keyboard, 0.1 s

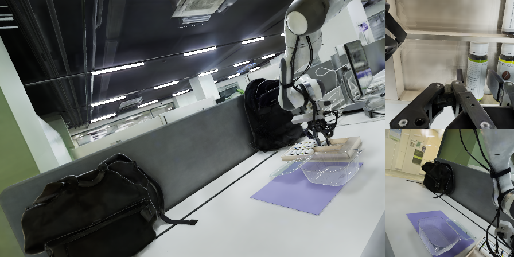R 547 354 924, 0 100 -1, -59 0 81, 33. Camera 377, -2 5 100, 93 38 0

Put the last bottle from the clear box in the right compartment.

> r2 z5
